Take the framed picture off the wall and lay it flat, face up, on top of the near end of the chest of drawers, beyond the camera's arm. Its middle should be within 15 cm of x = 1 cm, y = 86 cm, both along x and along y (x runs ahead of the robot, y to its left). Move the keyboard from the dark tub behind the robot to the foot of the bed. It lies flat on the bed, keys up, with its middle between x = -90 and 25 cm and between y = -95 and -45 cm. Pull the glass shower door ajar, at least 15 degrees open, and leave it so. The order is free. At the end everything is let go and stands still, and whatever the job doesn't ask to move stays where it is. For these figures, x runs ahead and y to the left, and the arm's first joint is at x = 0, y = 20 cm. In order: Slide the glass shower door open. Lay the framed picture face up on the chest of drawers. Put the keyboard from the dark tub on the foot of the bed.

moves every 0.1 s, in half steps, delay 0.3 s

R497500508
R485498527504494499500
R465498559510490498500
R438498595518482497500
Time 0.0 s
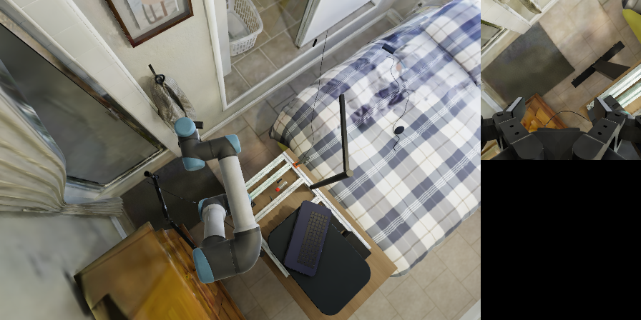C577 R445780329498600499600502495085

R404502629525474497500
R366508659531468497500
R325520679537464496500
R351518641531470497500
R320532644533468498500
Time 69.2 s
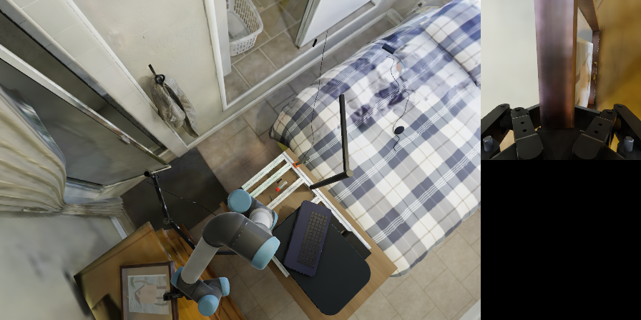C577 R409808158403518484518598502008

R524552506
R524552506
R524554506
R522556507
R522558507
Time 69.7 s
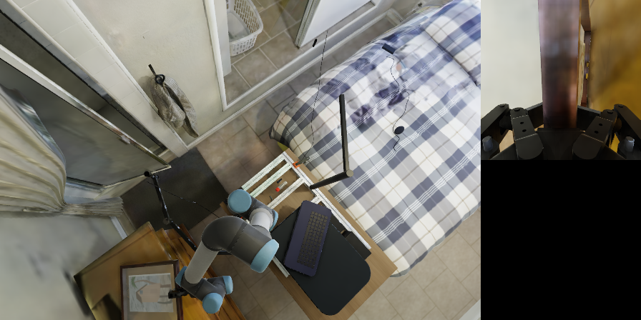C577 R412814158403518484518598502009

R522558507
R522558507
R520552507
R519552505503500497514
R517552506504500494512
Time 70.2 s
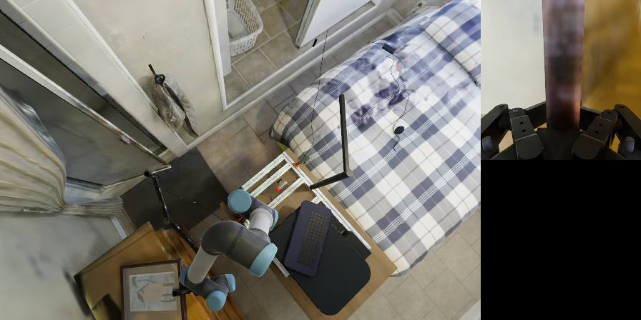C577 R415821158403518484518598502010

R517554506503500492511
R517556506503500492511
R518558508503500490505
R518558508505500490500
R516548507503500492500
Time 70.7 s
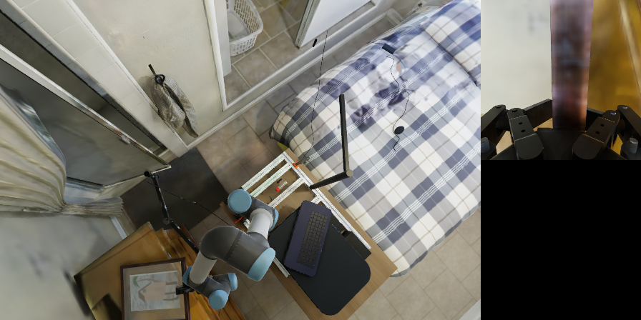C577 R418827158403520484520598502023

R513548506506500487540
R510550505506500483540
R508554505506500476540
R508558505507498474540
R506552504505500474535
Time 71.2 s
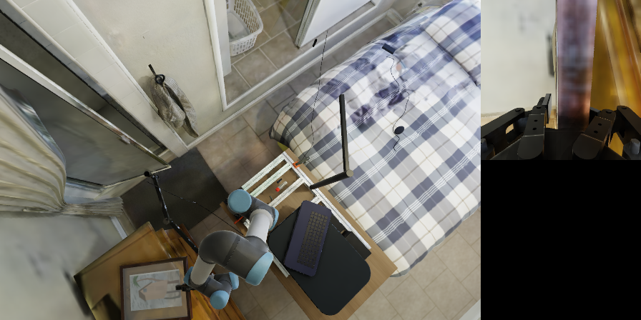C577 R419833158404525484524597503022

R504552505506500476537
R502552506506500476524
R500554506506500476523
R500556506506500476518
R500558506507500474505
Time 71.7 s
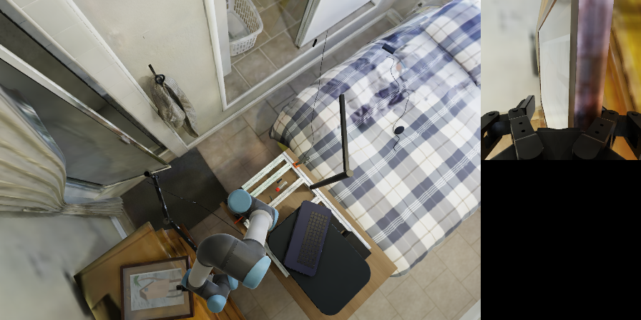C577 R420841158409537484537593505074

R500554506506500476500
R507552508506500483500
R516548507504500488500
R518542508503500492500
R524538508
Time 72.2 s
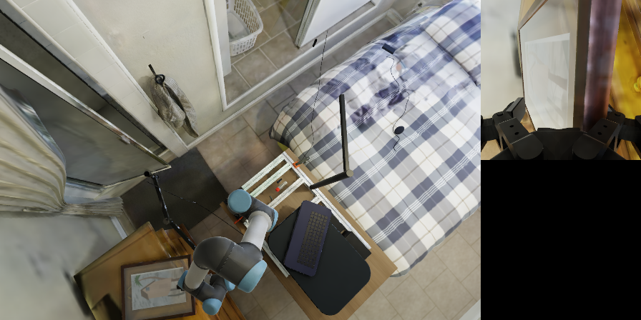C577 R421848158413547485547588507085

R529532508
R530530510
R532524511
R532520511
R532518511
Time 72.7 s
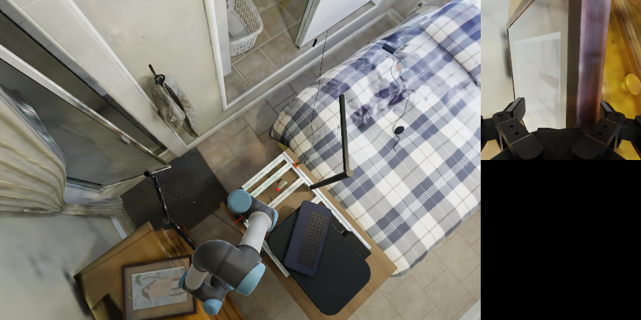C577 R423852158414549485549587507085

R530516512
R530514512
R526514511
R524512512
R521512511
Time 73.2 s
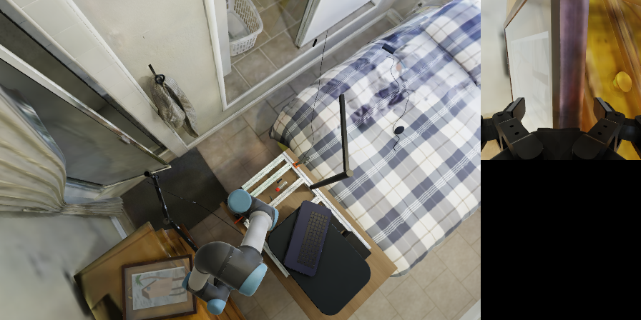C577 R427853158414549485549587507085

R520510512
R520510512
R520510512
R518510512
R517510511
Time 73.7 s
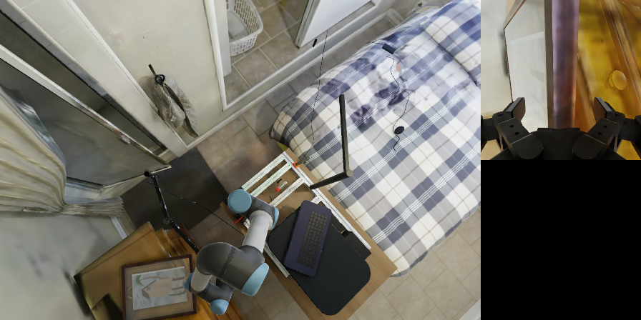C577 R429853159414549485549587507085

R515510511
R515510511
R513510510
R513510510
R513510510
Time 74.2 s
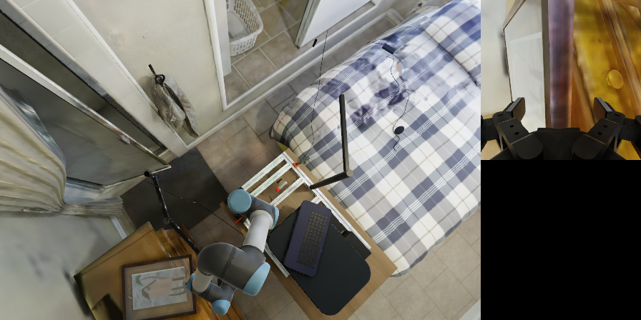C577 R431853159414549485549587507085

R513510512
R513510512
R515510511
R515508511
R513508510
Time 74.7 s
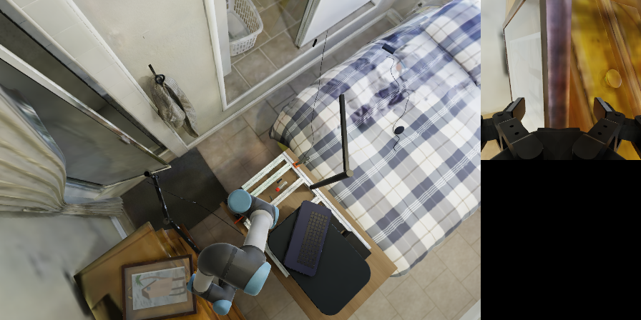C577 R432853159414549485549587507085

R511508511
R508508510
R506510510
R505508509
R503508507
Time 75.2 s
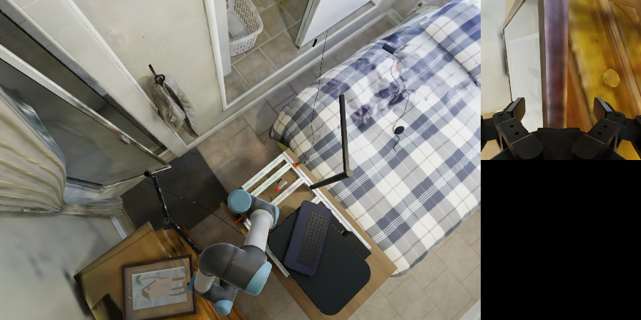C577 R434853159414549485549587507085

R501506504
hold
hold
hold
hold
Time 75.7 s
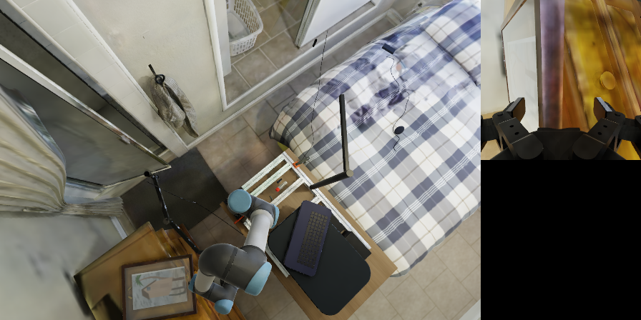C577 R434854160415550486549586508085

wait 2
R499468498
R499438498
R500420511501508491500
R500410523501516480500
R487428522502516482500
R475448518501514485500
R463466510499508492500
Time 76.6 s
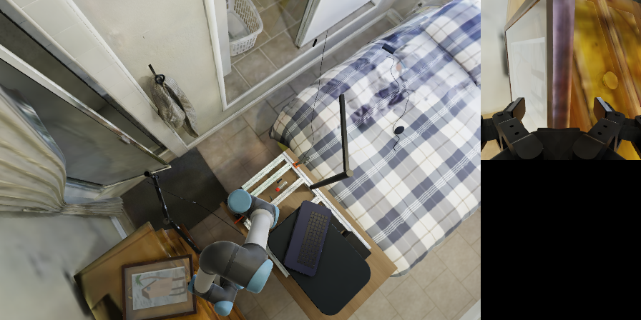C577 R435847161416553488553585508085

R456480502499506496500
R452488497
R449490496
R449492496
R448494494
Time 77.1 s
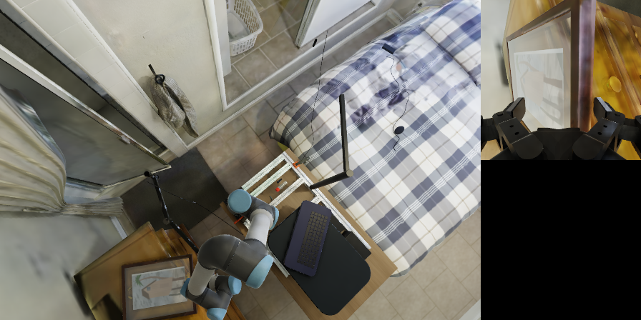C577 R430842163419557492557582506085

R448494494
R448494494
R447496495
R447496495
R447498495
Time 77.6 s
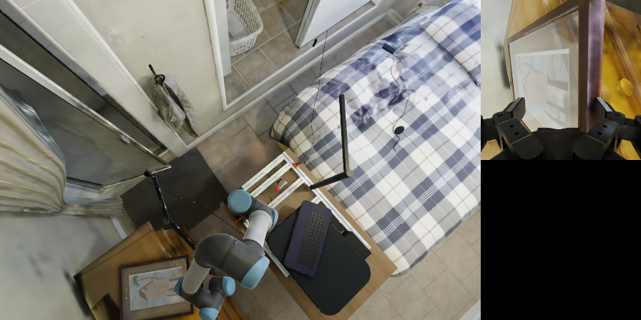C577 R423842162419558492557582506085

R447498495
R455498496
R463464497
R469432497
R480388499
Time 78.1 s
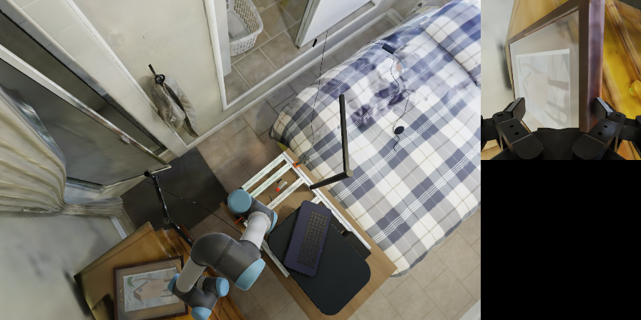C577 R415842162419558492557582505085

R489354498
R494332500
R498320501
R499358503
R499400503
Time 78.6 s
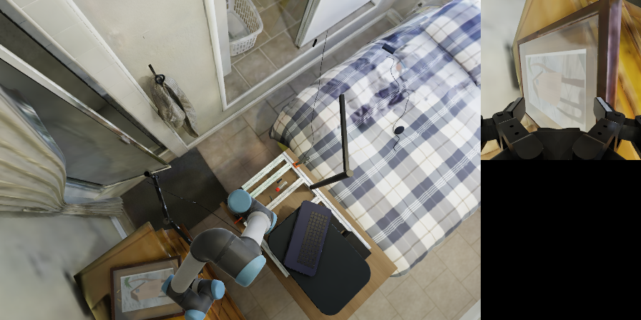C577 R413829161419558493557582506085

R499440503
R498466501
R498482501
R500496500
R500504500
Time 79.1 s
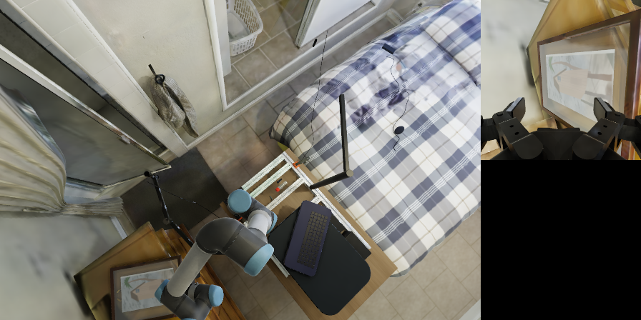C577 R413812161419557493557582505085

R500510500
R500510500
R500510500
R500510500
R501508502
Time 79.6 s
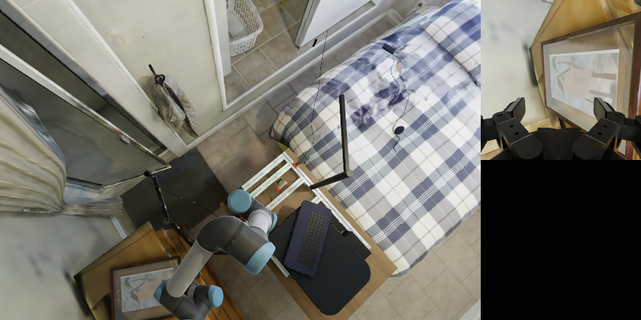C577 R412810161418557492557582505085

R501506502
R501504502
hold
hold
hold
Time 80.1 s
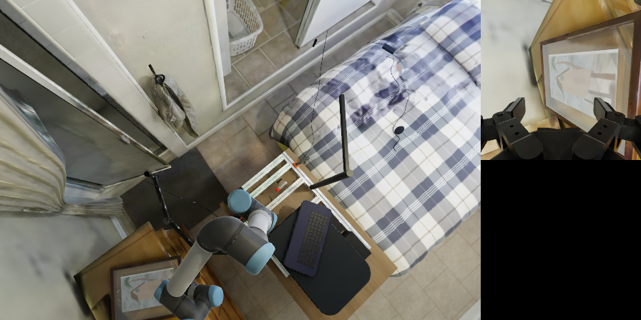C577 R413811161418557492557582505085

hold
R501496497
R506490493495502504500
R511480485489504511500
R519466476480508516500
R530452467469512525500
R543436462458516531500
R558420456445518536500
R574406454434520540500
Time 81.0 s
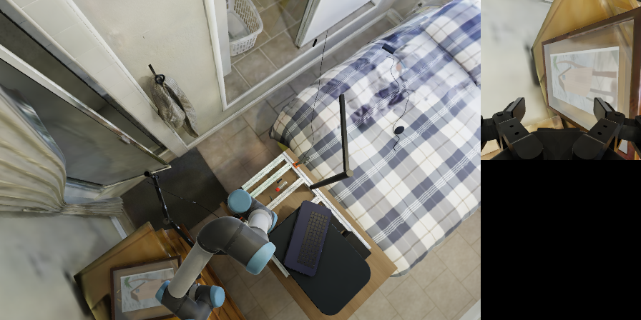C577 R414808159415552492552585498085

R594396455420524542500
R614386462407524542500
R635382472394526541500
R655382485382526539500
R673386504369526533500
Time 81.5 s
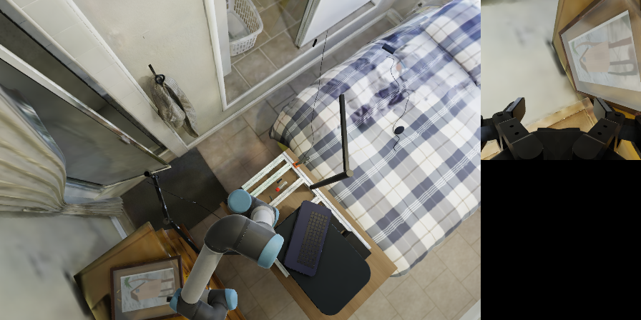C577 R425795153405529488532587462085

R691396523358526527500
R706412545349526520500
R716430567339526511500
R726454586333526500500
R731482604329526491500
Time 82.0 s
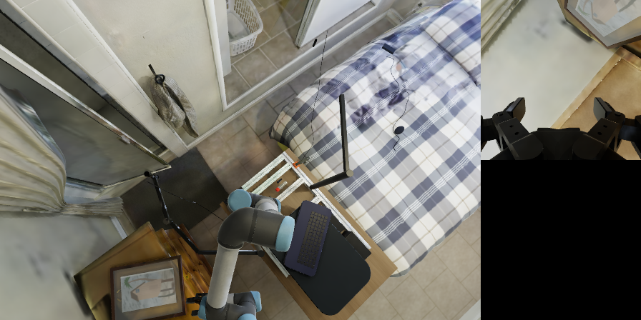C577 R448780153401506490511553416085

R737510619327528479500
R680518595368520480500
R683538603371522471500
R690558609372524462500
R711578620363528450500
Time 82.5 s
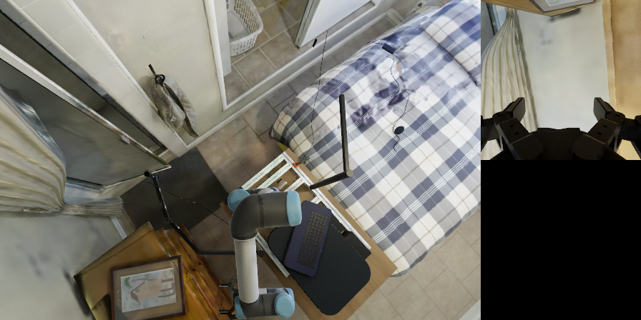C577 R484776168400505502496464407085

R670568597391522456500
R683580603392526447500
R697590611395528438500
R724602624394534425500
R682582599418526437500
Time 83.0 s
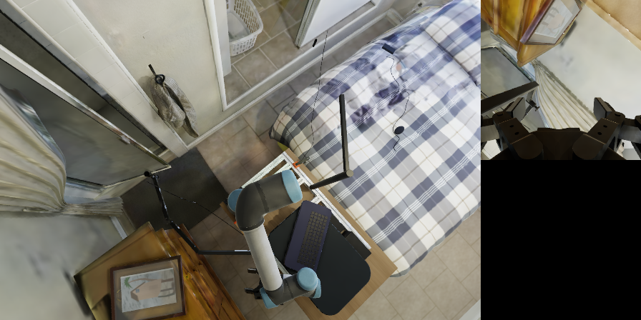C577 R509785182404526505476422443085

R696584609423530429500
R709580619432532423500
R730580636436536413500
R684560611452528431500
R691552623460528425500
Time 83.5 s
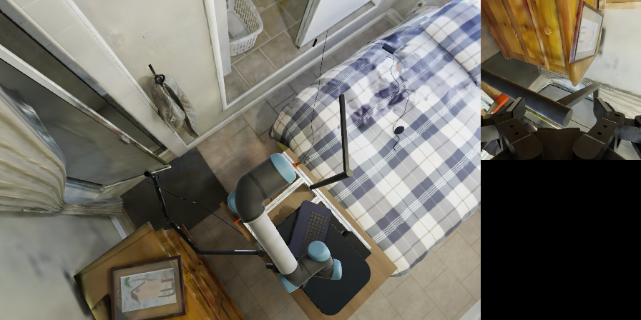C577 R541800200421562498439421492085

R694542635469528424500
R705534654475530418500
R662522626483522434500
R659512636490522435500
R651502641497520437500
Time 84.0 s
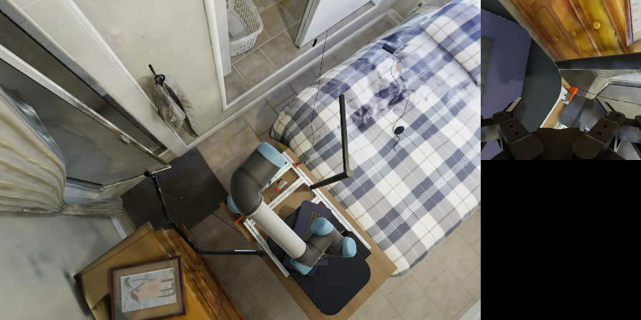C577 R568808217447584492416449517085

R648494651502520437500
R640488656507518440500
R624482649509516445500
R602478632510512453500
R579478611509508462500
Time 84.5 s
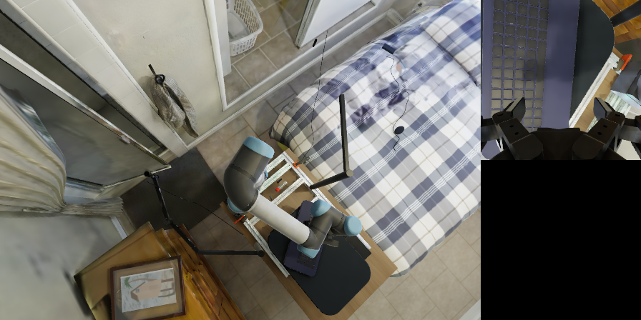C577 R594810240480598494406483530085

R555482582509506473500
R533486554506502483500
R519490531505502490500
R511492517502500493500
R506494510
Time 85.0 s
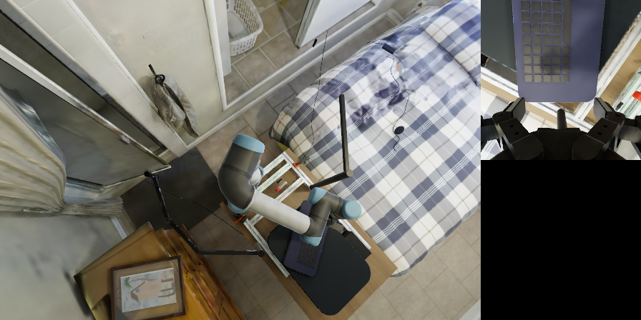C577 R605808254497600499406497534085

R504494505
R501496504
R501496504
hold
hold
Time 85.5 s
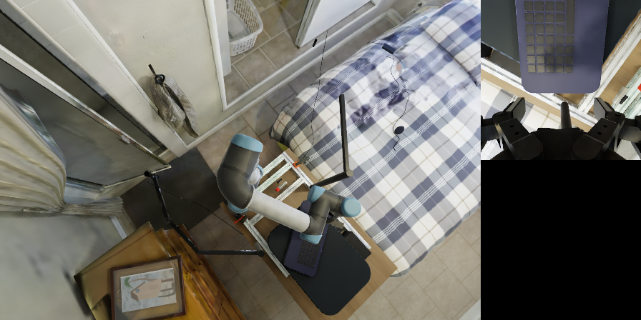C577 R606808256500600500406500534085

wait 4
R501512504
R504522509
R506532515
R507540519
R508544521
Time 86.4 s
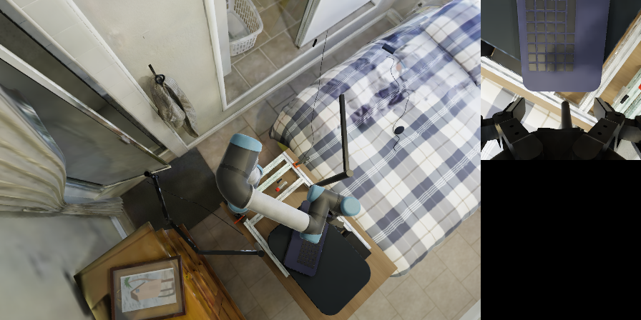C577 R606808257501600500406500534085

R508544521
R506546521501502502500
R506546521
R507546523
R509548522
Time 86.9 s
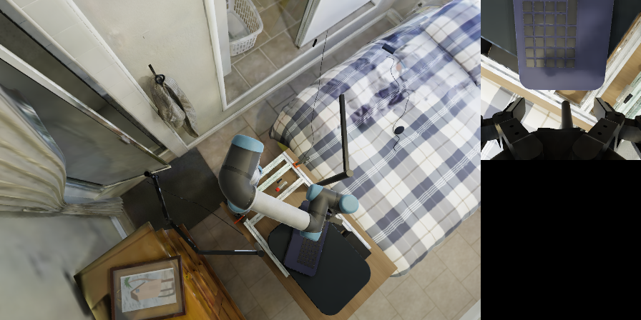C577 R608813260501600500406501534085

R509548522
R509546522
R508546521
R506546521
R506548521
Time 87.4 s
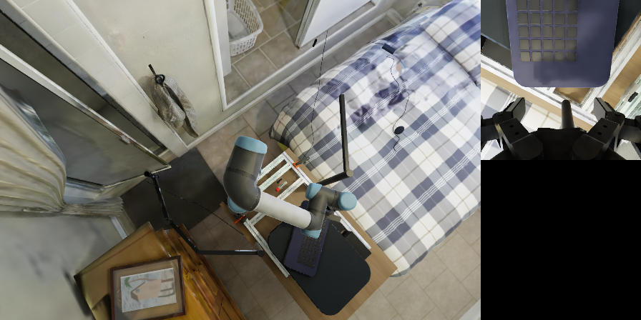C577 R609820263500600500406500535085

R506548521
R506548521499502503500
R506548521
R506548515
R504550511
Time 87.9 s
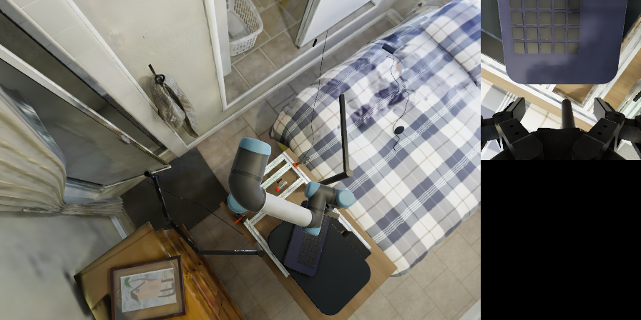C577 R610826266500600500406500535085

R503552507
R501552504
R499554503
R499550503
R495538491
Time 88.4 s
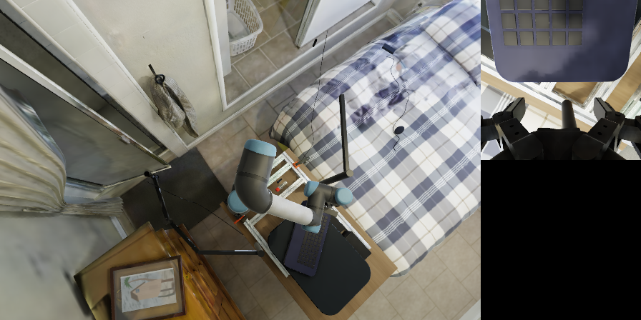C577 R611834269500600500407500536085

R491528482
R488516470
R486510463
R486506465
R485500461
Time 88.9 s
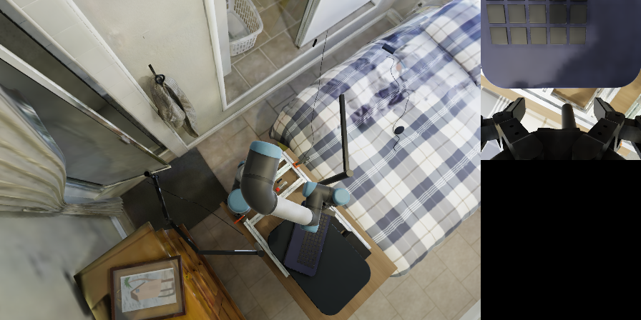C577 R610838268500600500406500535085

R486496458
R487494462
R486492458
R483492457
R483492457
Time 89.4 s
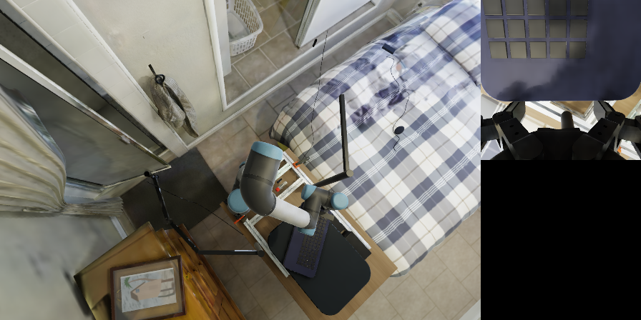C577 R608839262499600500406499535085

R483494455
R482496453
R481496451
R481498451
R483498457
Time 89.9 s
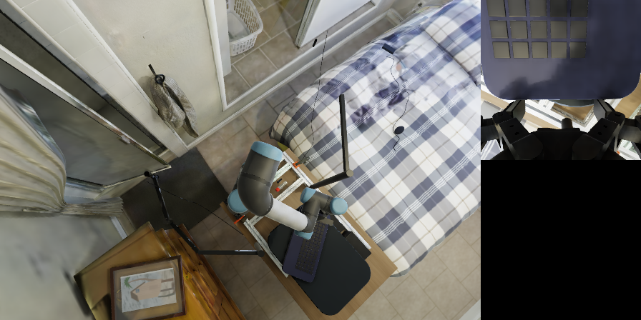C577 R606837256499600500406499535085

R482500460
R483500462
R483500462
R486500463
R486500465
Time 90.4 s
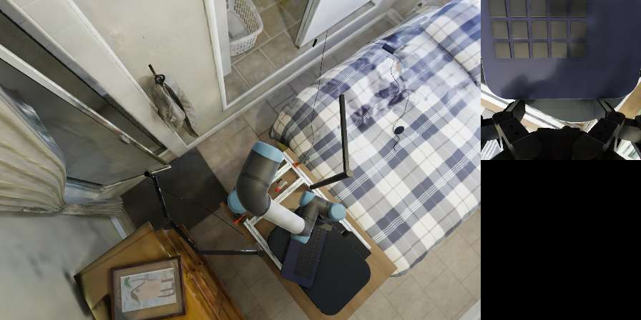C577 R604837250499600500406499535085

R487500466
R488500470
R489500472
R491500476
R491500478
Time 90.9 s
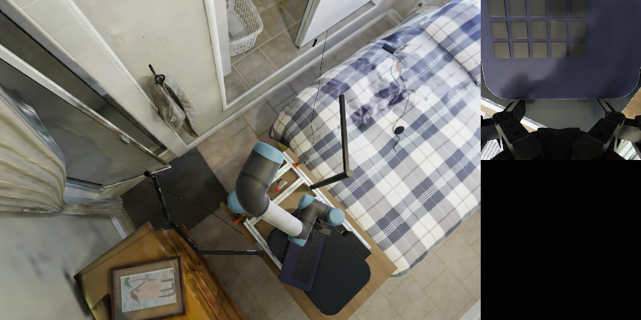C577 R602837246499600500406499535085

R490500478
R490500480
R491500482
R491500482
R494500483
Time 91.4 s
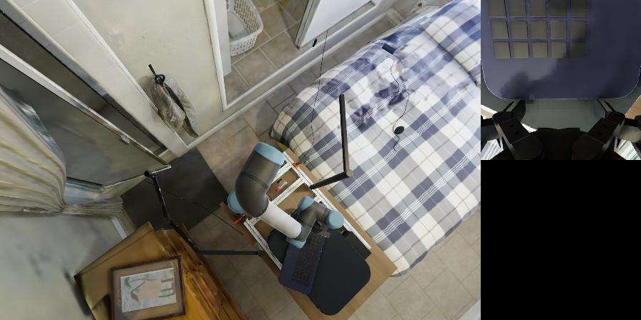C577 R601837243499600500406499535085

R494500485
R494500485
R493500488
R493500488
R493500488
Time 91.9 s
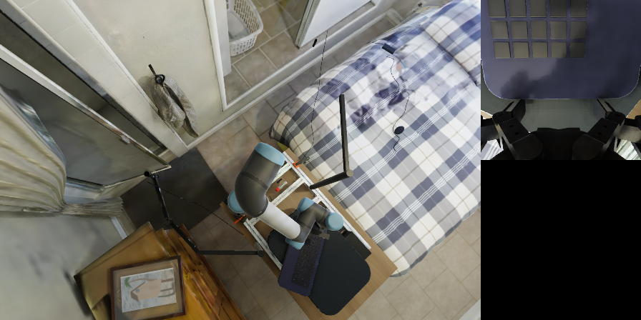C577 R600837241499600500406500535085

R493500488
R495500487
R495500487
R495500487
R495500487
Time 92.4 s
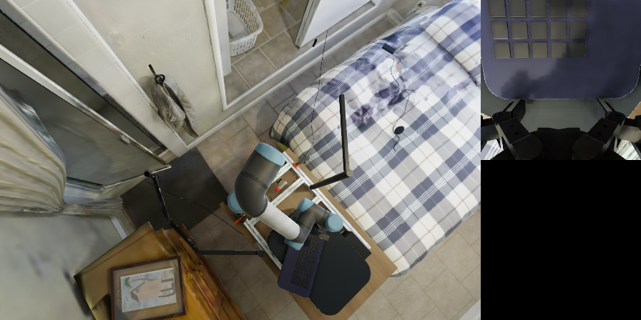C577 R600837240499600500406500535085

R494500490
R495500491
R495500493
R496500495
R498500494
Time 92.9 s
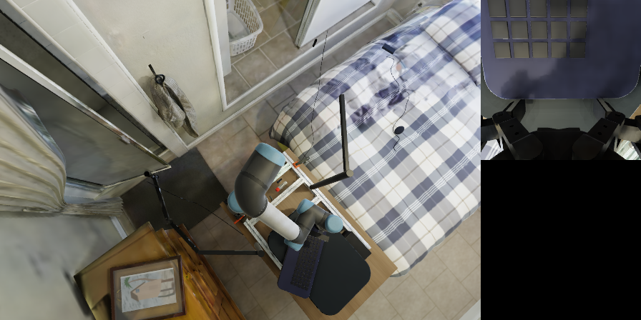C577 R599837239499600500406500535085

R498502494
R499502496
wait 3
R502470506
R506440515
R503394507500500500490
R500358500499500498490
R493336475499500498480
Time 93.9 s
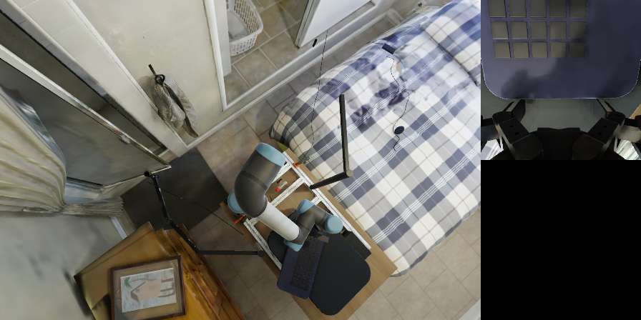C577 R599835239499600500407499536085

R485324454499500498480
R485362456500500500488
R487404466500500500490
R493444481
R496470491
